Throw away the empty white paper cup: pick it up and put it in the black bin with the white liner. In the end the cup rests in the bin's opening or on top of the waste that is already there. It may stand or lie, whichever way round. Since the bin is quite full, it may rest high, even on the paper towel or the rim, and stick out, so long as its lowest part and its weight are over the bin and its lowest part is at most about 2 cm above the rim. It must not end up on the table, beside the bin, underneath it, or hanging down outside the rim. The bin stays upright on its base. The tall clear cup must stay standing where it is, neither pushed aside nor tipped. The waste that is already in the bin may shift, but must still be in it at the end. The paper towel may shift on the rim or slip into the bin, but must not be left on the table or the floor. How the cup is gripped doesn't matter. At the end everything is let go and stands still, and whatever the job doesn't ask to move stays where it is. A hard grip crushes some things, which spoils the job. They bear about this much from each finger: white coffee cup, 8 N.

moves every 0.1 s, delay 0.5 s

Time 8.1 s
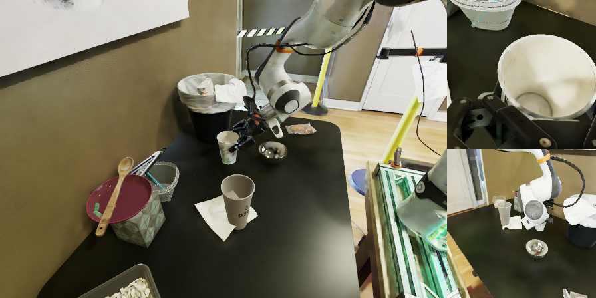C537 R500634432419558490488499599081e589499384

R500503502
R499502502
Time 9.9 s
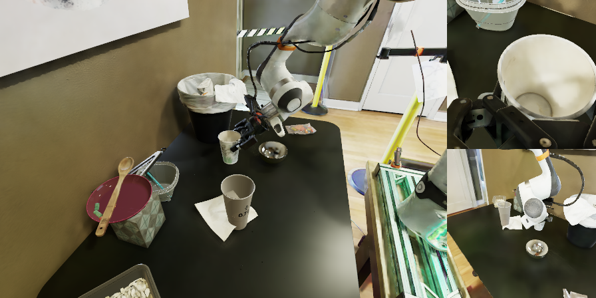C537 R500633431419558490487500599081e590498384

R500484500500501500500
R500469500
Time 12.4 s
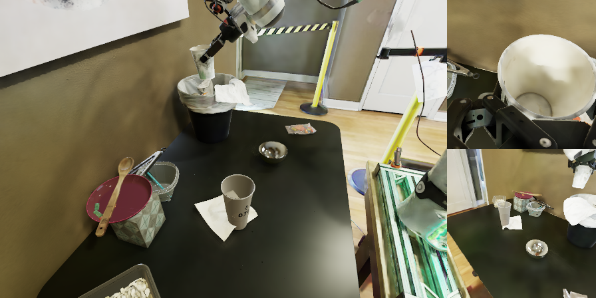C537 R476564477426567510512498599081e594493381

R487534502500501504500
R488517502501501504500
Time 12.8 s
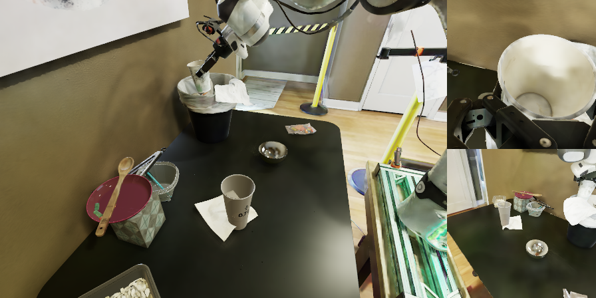C537 R472583484429569509513500599081e587505389

R490490501501501504500
R491490500501501504500
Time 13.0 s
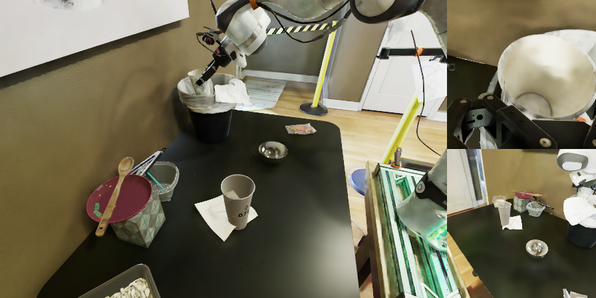C537 R471591484429570509513501599081e585508391

R492492499500501503500
R493495499
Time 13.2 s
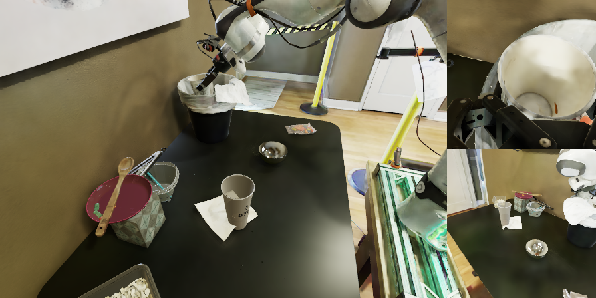C537 R471594484429570509513500599081e584510391

R496497499
R497499499
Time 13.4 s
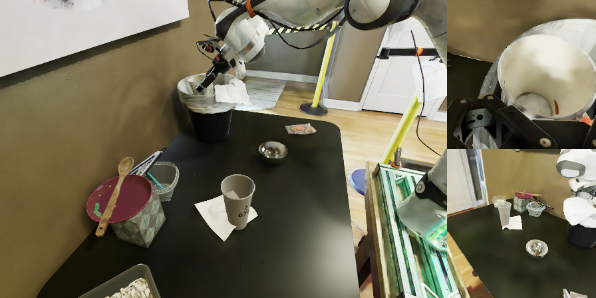C537 R471593485429569509513500599081e584510392

hold
hold
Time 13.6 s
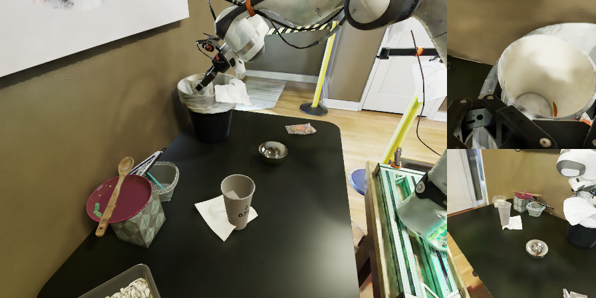C537 R470592485427568509513500599081e584510392

hold
hold
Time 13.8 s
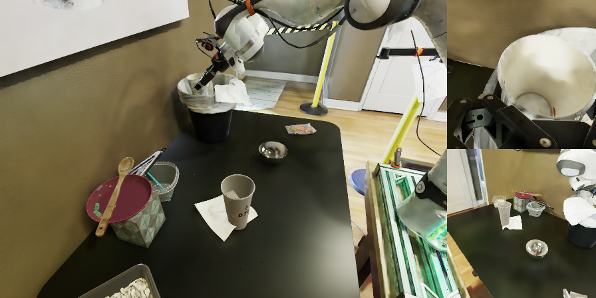C537 R469591485427567509513501599081e584510392

hold
R501501501
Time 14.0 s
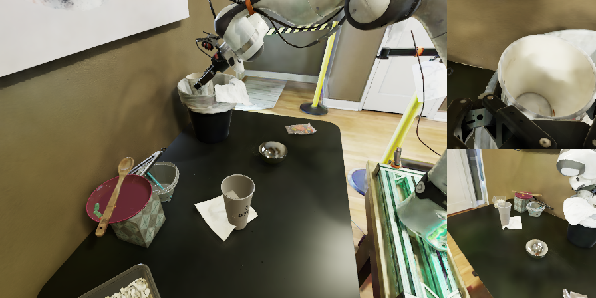C537 R469591485426567509513501599081e584510391

R501500502
hold
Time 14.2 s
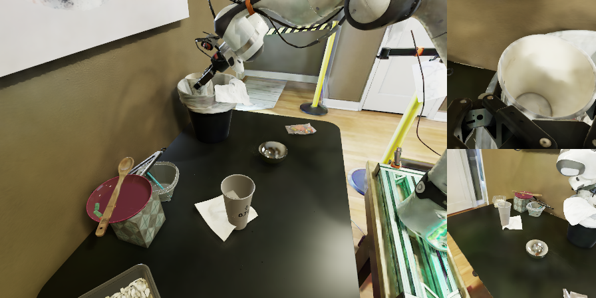C537 R468591484427567509513501599081e584510391

hold
hold
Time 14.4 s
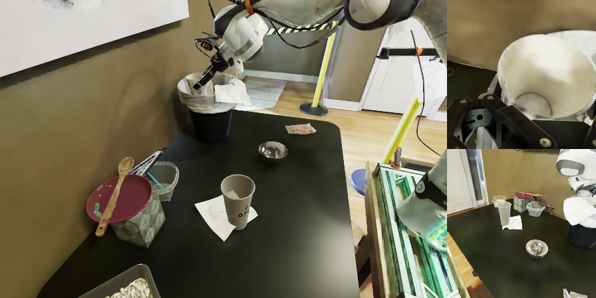C537 R468591484427567510513501599081e584511391

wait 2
R501500499500500500506
R501500499500500500506
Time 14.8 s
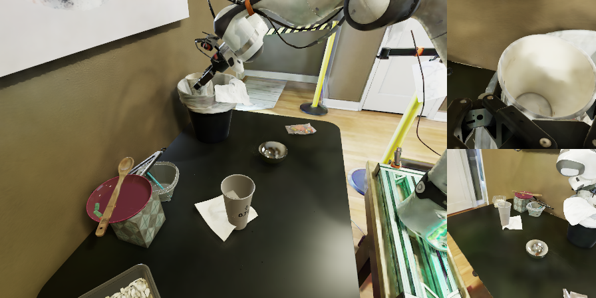C537 R469591485427567510514500599081e584511391

R502499499
R503498499
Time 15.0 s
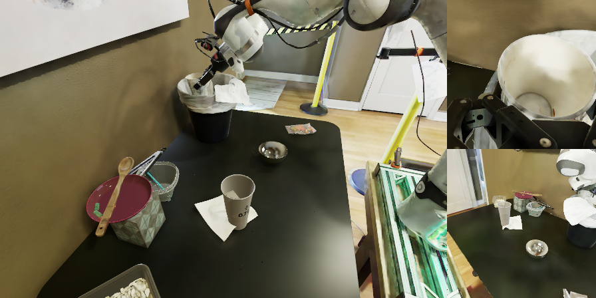C537 R468591485427567510513500599081e584511391

R506495499
R510492498
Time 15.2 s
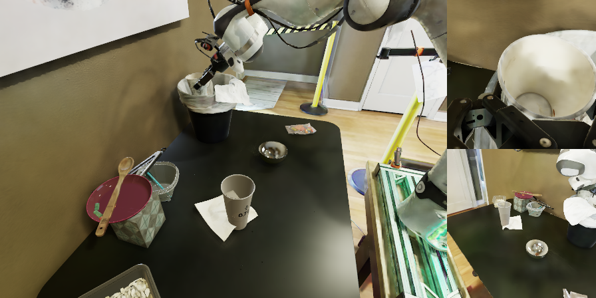C537 R468591485427567510513500599083e584511391

R519483496
R527475493
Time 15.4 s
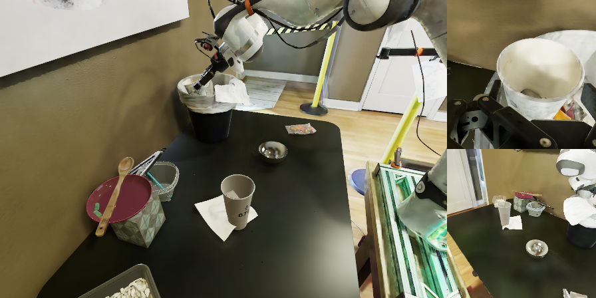C537 R468591485427567510513500599087e584511391

R537467489
R545462485
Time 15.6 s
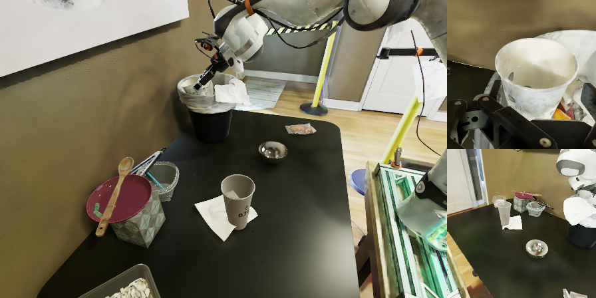C537 R469591485427567510514500599087e584511391

R548463482
R547467479498497500500
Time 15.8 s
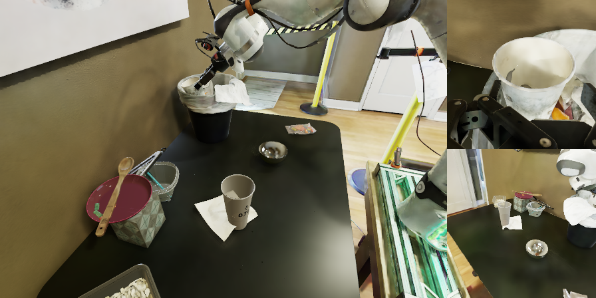C537 R469591486427567511514499599087e584510391

R540475477497497500500
R533483477497497500500
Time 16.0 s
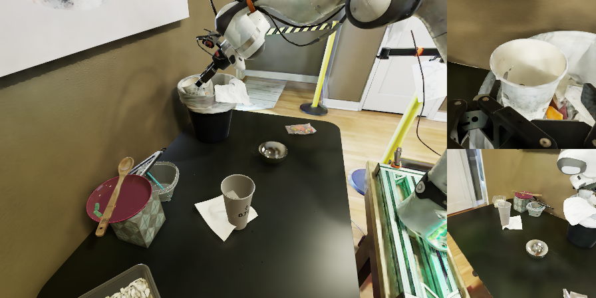C537 R472587487427567512515499599087e586508390

R524492479497496499500
R517497480498496499500
